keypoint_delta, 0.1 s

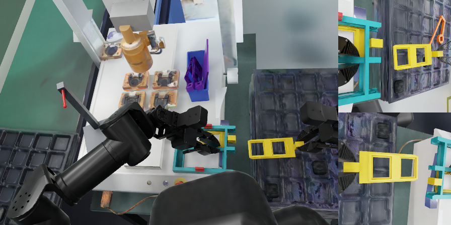R 218 923 373, -46 89 2, 3 -1 100, 16. L -31 929 384, 64 77 -7, -12 1 -99, 11. Camera 967, -15 86 48, 98 18 0

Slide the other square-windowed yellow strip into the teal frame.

R477489449503502522506503490 L500500500502500511499500489
